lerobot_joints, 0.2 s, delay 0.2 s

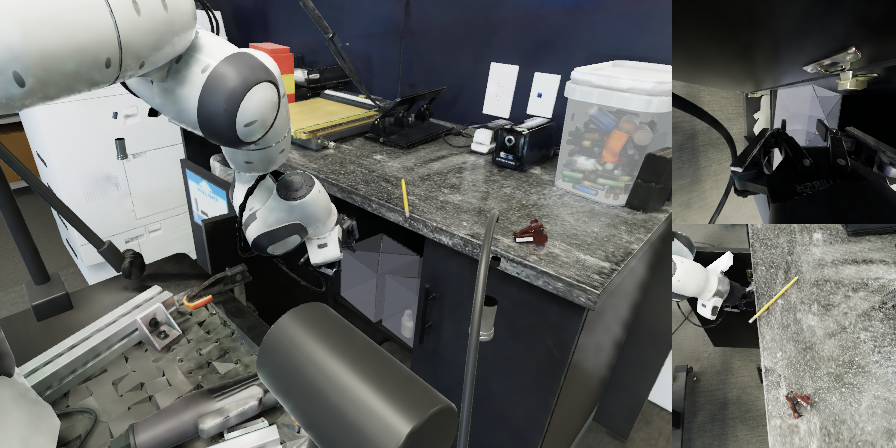R joints 16 84 16 -76 31 200 62, 696 281 -190, 55 23 -80, 81 7 58, 57. Camera 87 -401 401, 57 67 -48, 76 -65 0
{"j1.pos": 15.7, "j2.pos": 84.0, "j3.pos": 15.5, "j4.pos": -75.8, "j5.pos": 30.8, "j6.pos": 199.7, "j7.pos": 61.9, "grip.pos": 64}

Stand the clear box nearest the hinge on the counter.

{"j1.pos": 15.8, "j2.pos": 89.5, "j3.pos": 15.4, "j4.pos": -69.2, "j5.pos": 28.8, "j6.pos": 200.1, "j7.pos": 61.5, "grip.pos": 63}
